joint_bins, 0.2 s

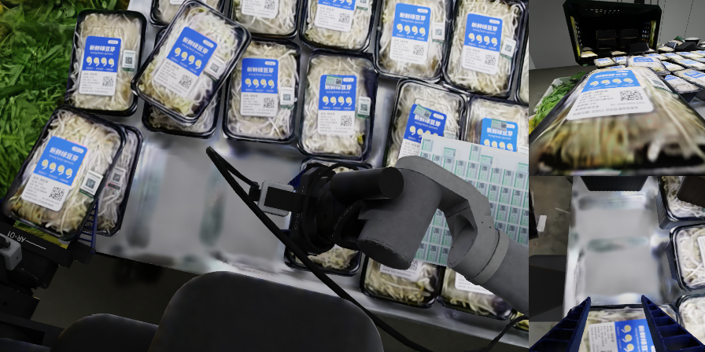R joints -46 -49 53 -123 -66 68 -110, 271 -14 123, -1 54 -84, 100 3 1, 66. L joints 44 55 -26 -110 47 -50 106, 226 314 147, 98 -19 -7, -19 -98 0, 98. Camera 143 -12 1122, 17 4 -98, 21 -98 0

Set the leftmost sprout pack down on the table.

128 128 128 128 128 128 128 162 133 124 126 124 126 128 134 227
